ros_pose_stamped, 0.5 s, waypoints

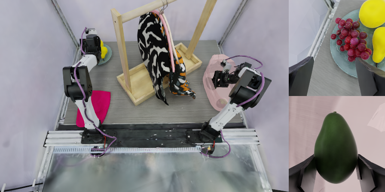R 334 -412 41, 48 47 -74, 22 -88 -42, 60. L 547 405 158, 79 48 -37, 37 -87 -33, 68. Camera -193 33 902, 46 1 -89, 0 -100 -1
right_pose: {position: {x: 0.3341, y: -0.4122, z: 0.0414}, orientation: {x: -0.931, y: -0.051, z: -0.270, w: 0.240}}
right_gripper: {position: 0.0602}
left_pose: {position: {x: 0.5471, y: 0.4054, z: 0.1579}, orientation: {x: -0.825, y: -0.075, z: -0.504, w: 0.245}}
left_gripper: {position: 0.0676}

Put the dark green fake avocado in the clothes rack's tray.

right_pose: {position: {x: 0.3337, y: -0.4331, z: 0.1719}, orientation: {x: -0.918, y: -0.074, z: -0.364, w: 0.137}}
right_gripper: {position: 0.0196}
left_pose: {position: {x: 0.5469, y: 0.4055, z: 0.1581}, orientation: {x: -0.825, y: -0.075, z: -0.504, w: 0.245}}
left_gripper: {position: 0.0678}
